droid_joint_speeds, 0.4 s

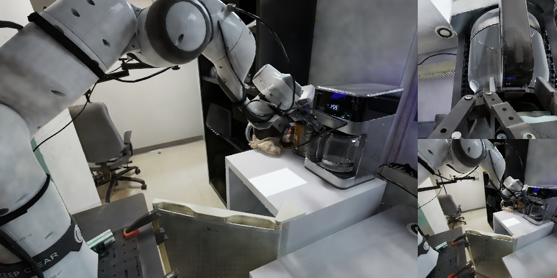R joints 14 55 -6 -74 -58 159 81, 869 127 202, 68 -24 -70, 34 94 0, 50. Camera 200 -380 528, 34 85 -41, 91 -40 -7

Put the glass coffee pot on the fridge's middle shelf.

[0.00, 0.00, 0.00, 0.00, -0.01, 0.01, 0.01, 0.88]
